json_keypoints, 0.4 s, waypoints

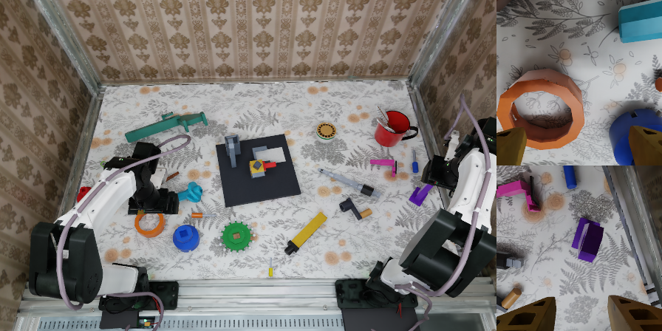R 245 -463 164, 25 -9 -96, -36 -93 0, 34. L 214 269 73, 4 -2 -100, -2 -100 2, 69. Camera -161 0 965, 50 2 -87, 0 -100 -2
{"right": {"points": [214.2, -452.3, 280.0, 254.3, -438.0, 164.6, 234.9, -488.7, 164.3]}, "left": {"points": [209.5, 271.5, 193.3, 213.5, 224.9, 74.2, 215.0, 313.8, 72.6]}}

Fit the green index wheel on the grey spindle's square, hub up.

{"right": {"points": [214.3, -452.3, 279.9, 254.4, -437.8, 164.5, 234.9, -488.8, 164.2]}, "left": {"points": [204.8, 131.3, 205.9, 192.3, 87.7, 86.5, 221.4, 170.4, 85.5]}}
